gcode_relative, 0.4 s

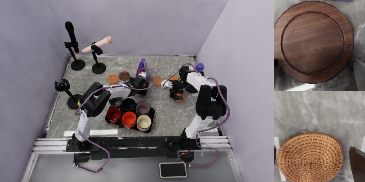R 338 -289 49, 7 34 -94, 100 0 8, 88. L 396 -36 18, 66 -23 -71, -33 -95 0, 88. Camera -124 7 858, 51 -3 -86, -2 -100 2

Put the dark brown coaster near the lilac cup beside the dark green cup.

T1 G91 G1 X0.0 Y0.0 Z0.0 A0.0 B0.0 C0.0 S89.0
T2 G91 G1 X0.6 Y0.4 Z0.1 A0.0 B0.0 C0.0 S89.0
